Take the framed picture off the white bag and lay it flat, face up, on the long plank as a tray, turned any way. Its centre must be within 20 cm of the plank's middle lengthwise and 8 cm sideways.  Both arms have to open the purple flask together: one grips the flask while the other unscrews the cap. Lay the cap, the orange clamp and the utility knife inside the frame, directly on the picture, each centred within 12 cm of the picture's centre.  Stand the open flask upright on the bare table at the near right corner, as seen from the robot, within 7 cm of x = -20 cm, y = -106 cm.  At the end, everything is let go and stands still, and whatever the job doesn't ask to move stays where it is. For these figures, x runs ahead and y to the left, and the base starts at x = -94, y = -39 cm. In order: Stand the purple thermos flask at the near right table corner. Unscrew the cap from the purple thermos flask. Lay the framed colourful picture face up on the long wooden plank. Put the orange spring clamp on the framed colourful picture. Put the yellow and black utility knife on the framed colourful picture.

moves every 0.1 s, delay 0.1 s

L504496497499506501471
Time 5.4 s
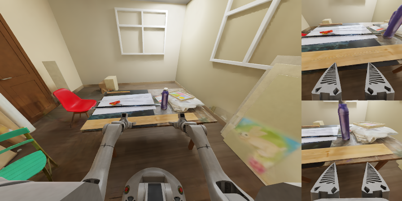C530 R560655412500561579600502498119e552598265 L446656412499565576600502500119e435597267 E500530

L507492494498511501471
L507491492497513502488
L507490493497513502500
L506490494497513502500
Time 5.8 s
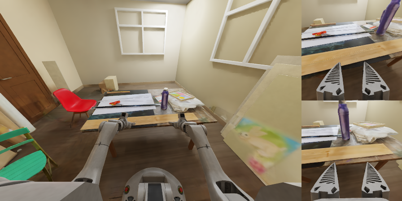C530 R560655412500561579600502498119e552598265 L450653409511567573598503483089e427595268 E500530

L505490494497513502500
L506489493498513502500
L506489494498512502500
L506490493497513502500
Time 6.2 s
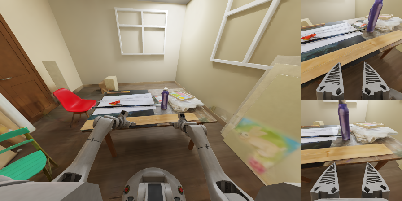C530 R560655412500561579600502498119e552598265 L454649406522570567594504465090e416589271 E500530

L506489494497513502500
L503490495498512503500
L505490494498513503500
L506489494498513502500
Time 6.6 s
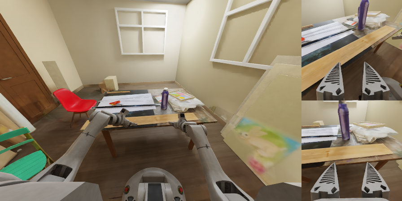C530 R560655412500561579600502498119e552598265 L457646402533574559585504447090e408582276 E500530

L504488496498512502500
L505489495498512502500
L506488495498512502500
L506487496498512502500
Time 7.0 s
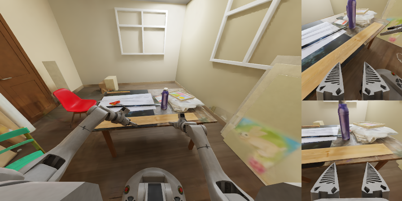C530 R560655412500561579600502498119e552598265 L460643399540577550574504433090e402574281 E500530

L503490499499508501500
L503489499500507501500
L508490494499509501500
L508488494498509502500
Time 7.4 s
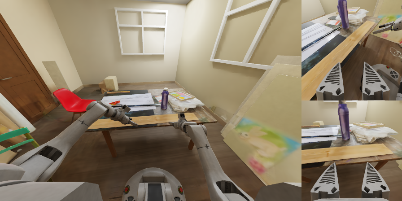C530 R560655412500561579600502498119e552598265 L463639397545579542565504424090e399568285 E500530

L507488495498509502500
L503490499500506501500
R500499499 L503490499500505502500
R499499499 L507491494499506502500
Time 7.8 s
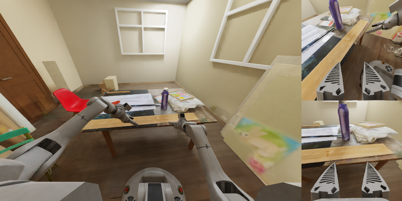C530 R560655413500561579600502499119e552598265 L466636394547580536557503418090e397563289 E500530

R499499498 L506488495500507502500
R499499497500499500500 L506489495500507503500
R499500496 L507488496499507503500
R499501496 L504490498500505502500e497484509
